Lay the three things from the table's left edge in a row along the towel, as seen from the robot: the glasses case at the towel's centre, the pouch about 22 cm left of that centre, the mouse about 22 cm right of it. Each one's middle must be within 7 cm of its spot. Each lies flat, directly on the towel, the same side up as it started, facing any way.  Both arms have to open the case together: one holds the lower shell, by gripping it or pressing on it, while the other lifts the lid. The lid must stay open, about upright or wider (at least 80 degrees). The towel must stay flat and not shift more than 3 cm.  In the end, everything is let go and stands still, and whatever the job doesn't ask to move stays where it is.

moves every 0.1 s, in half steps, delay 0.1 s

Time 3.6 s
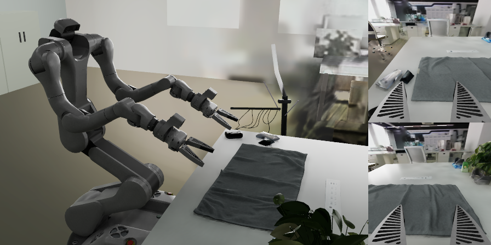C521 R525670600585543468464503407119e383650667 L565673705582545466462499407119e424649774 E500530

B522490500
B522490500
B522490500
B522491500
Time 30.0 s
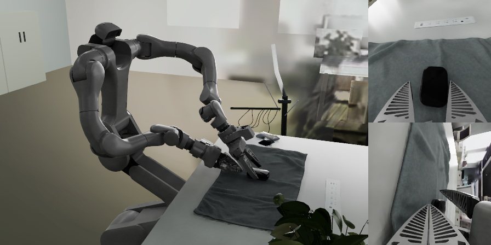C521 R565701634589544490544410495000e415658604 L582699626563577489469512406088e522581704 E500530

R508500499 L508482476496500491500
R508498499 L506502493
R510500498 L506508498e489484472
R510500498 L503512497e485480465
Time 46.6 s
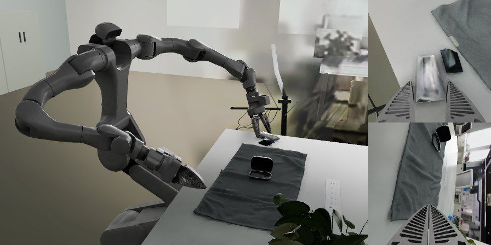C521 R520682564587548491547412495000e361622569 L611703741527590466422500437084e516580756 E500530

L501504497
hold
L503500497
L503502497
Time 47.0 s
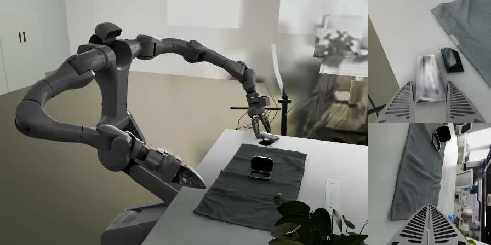C521 R520682564587548491547412495000e361622569 L611704741527590466422500437084e516581755 E500530

L503502497
L502504499
L499504498
hold
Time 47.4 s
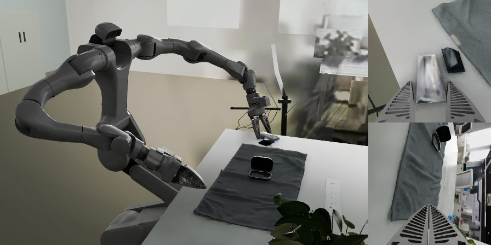C521 R520682564587548491547412495000e361622569 L611704741528590466422500437084e516581755 E500530

L500500500
hold
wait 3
L500500500500500500494
L500500500500500500494
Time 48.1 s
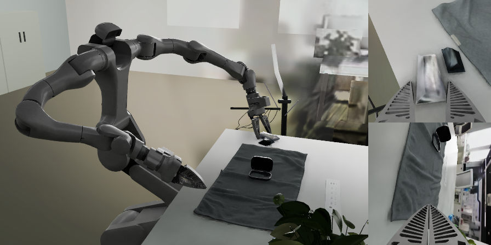C521 R520682564587548491547412495000e361622569 L611704741528590466422500437083e516582755 E500530

L500500500500500500488
L500500500500500500488
L499502498500500500488
L497502499500500500488
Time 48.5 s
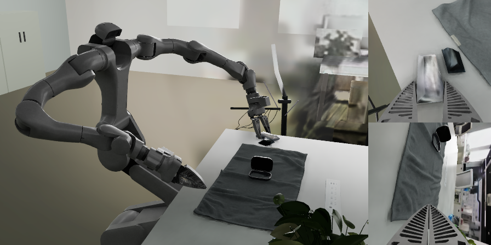C521 R520682564587548491547412495000e361622569 L611704741528590466422500437066e516582755 E500530

L498500501500500500488
L498498501500500500488
L501498504502500499488
L501498504502500499494
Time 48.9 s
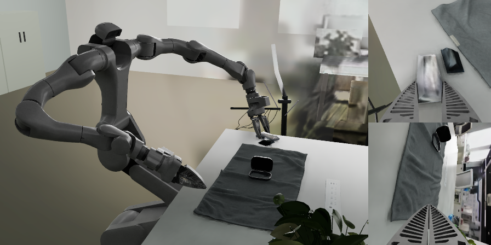C521 R520682564587548491547412495000e361622569 L611704741528590465422500437060e516581755 E500530

L501498504502500499494
L502476506502500499494
L501452504502500499504e489468521
L504438500
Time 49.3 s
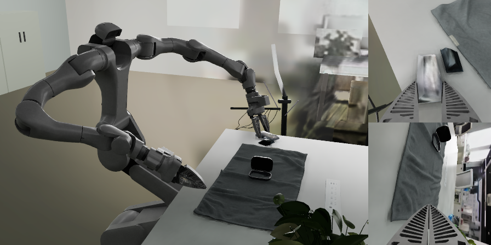C521 R520682564587548491547412495000e361622569 L610702741527590466422500437060e515579757 E500530

L505436502
L505460502
L503482501
hold
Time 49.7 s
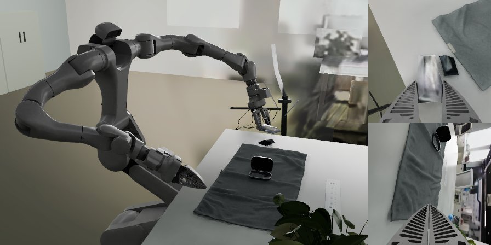C521 R520682564587548491547412495000e361622569 L611693741528590466422500437060e513573760 E500530

hold
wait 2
L495500474501496502500
L492500450501490502500
L490496429498488501500
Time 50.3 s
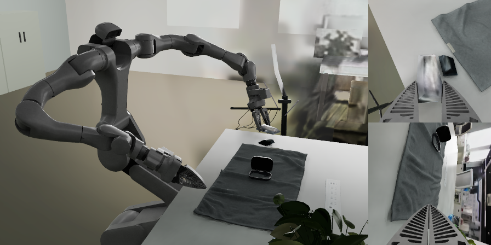C521 R520682564587548491547412495000e361622569 L610693738528590467424500435060e512572761 E500530

L487494426497488499500
L487496430498488501500
L487498432500488500500
L488498428500488500500
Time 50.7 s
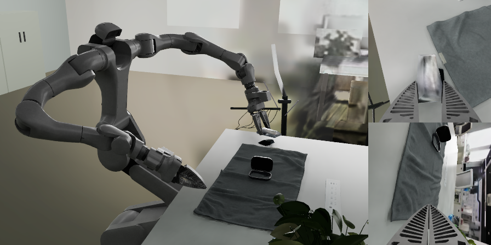C521 R520682564587548491547412495000e361622569 L608693725531590469430500429060e511570763 E500530

L485498427498490501500
L486500428500490500500
L483504427501490502500
L481506428501490502500
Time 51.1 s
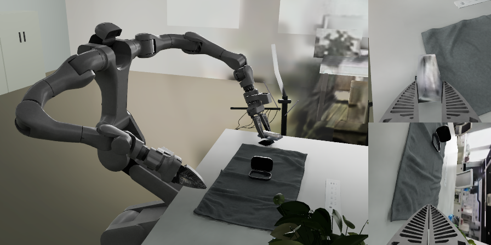C521 R520682564587548491547412495000e361622569 L606692711534590472436500423060e512570762 E500530

L482506430501490502500e510514486
L481506426501490502500e511518485
L473518433501490504500
L475514433501490502500
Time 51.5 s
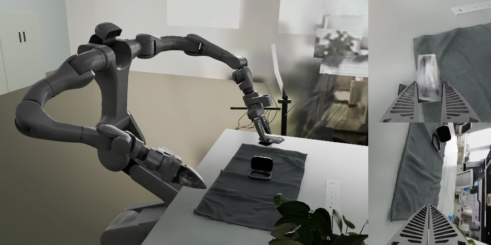C521 R520682564587548491547412495000e361622569 L604691697537590475443500418060e514571758 E500530

L483506425498488501500
L485504427498488501500
L488518440500494500500
L491528454500498500500
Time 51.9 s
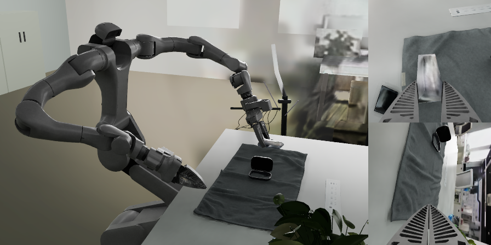C521 R520682564587548491547412495000e361622569 L601692685538590478450500414060e517573753 E500530

L492530467498496501500
L495526476
L496522482
L496516484
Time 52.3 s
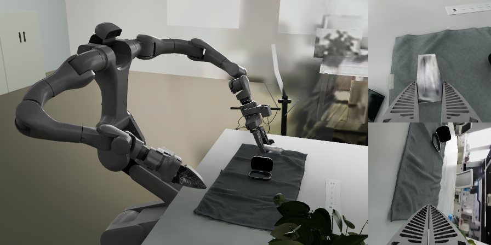C521 R520682564587548491547412495000e361622569 L600697678538590478451500413060e519576749 E500530

L496512491
L499512496
L500516500
L500518500
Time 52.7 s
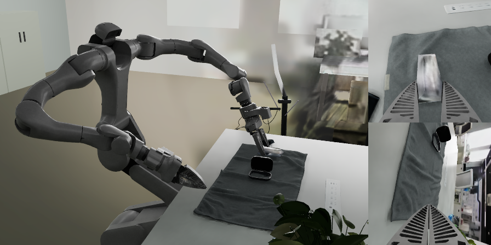C521 R520682564587548491547412495000e361622569 L599699677538590478451500413060e519577748 E500530

L500518500
L500514500
L500510500
L502506499
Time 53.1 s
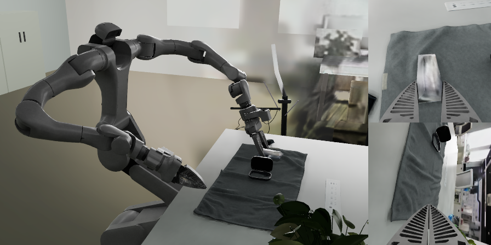C521 R520682564587548491547412495000e361622569 L599701677538590478451499413060e519578747 E500530

L503504501
hold
hold
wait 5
L500500500500498500524
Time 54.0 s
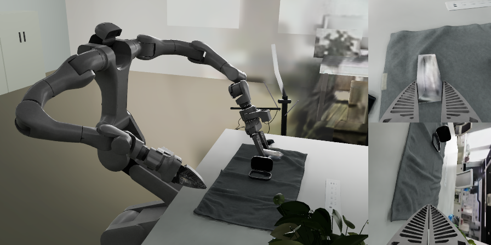C521 R520682564587548491547412495000e361622569 L599702677538590478451499413060e520579747 E500530

L500500500500498500524
L497500499501500502516
hold
hold
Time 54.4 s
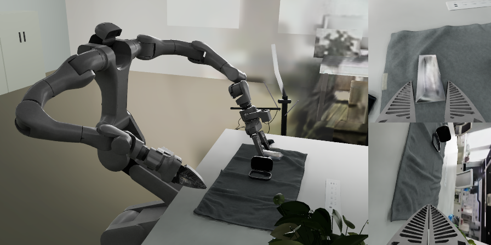C521 R520682564587548491547412495000e361622569 L599702677538590479452500413082e520579747 E500530

hold
hold
L499474503
L495450504
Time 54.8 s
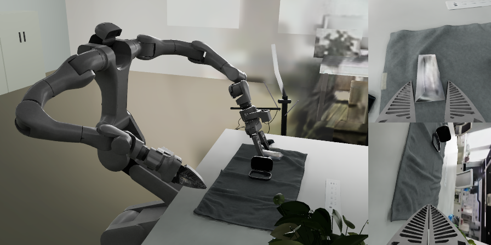C521 R520682564587548491547412495000e361622569 L599701677538590479452499413082e519578748 E500530

L497428525499504496500
L498422546497508493500
L506450568495510491500
L513482574493512492500
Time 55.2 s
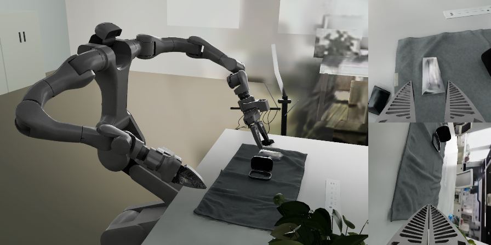C521 R520682564587548491548412495000e361622569 L598689682539589475448499415082e515573756 E500530

L510502577495512491500
L509504576495514491494
L509504576493514492494
L509506574493512492488
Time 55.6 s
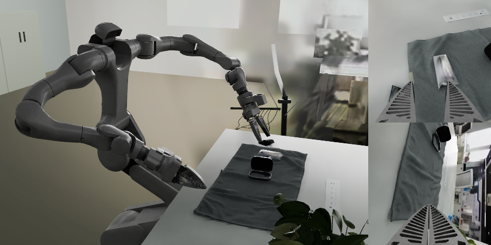C521 R520682564587548491548412495000e361622569 L601688696541585467439499421078e508572767 E500530

L509506574495514491488
L509506574495514491492
L510506573495512491500
L506508549496506495500
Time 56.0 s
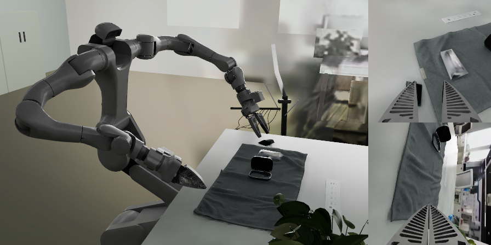C521 R520682564587548491548412495000e361622569 L602688709542580458431499428063e501573775 E500530

L505508541497504497500
L503508537499506496500
L504510539
L503510531499504498500
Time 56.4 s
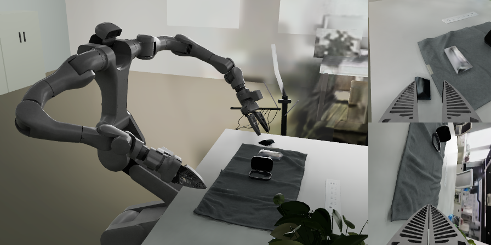C521 R520682564587548491548412495000e361622569 L603689716543578455428499430063e499574777 E500530

L504508526
L502508523499502498500
L501508519
L499508520501502497500
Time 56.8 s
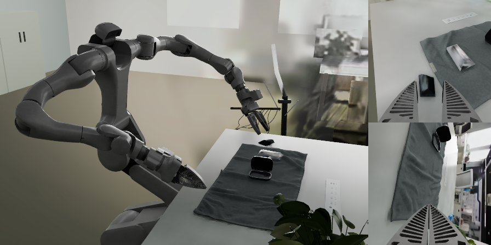C521 R520682564587548491548412495000e361622569 L604689720543577453427499432063e498575777 E500530

L501508519
L501508519499504498500
L499506513
L498506507
